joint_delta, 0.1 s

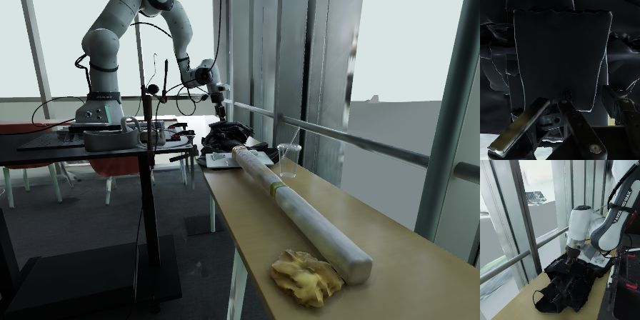R joints 27 35 -7 -124 -8 172 28, 567 199 160, 22 0 -98, -2 100 0, 41. Camera 258 -1316 372, 25 93 -28, 96 -26 0

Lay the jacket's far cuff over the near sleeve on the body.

R492499504499502503500499
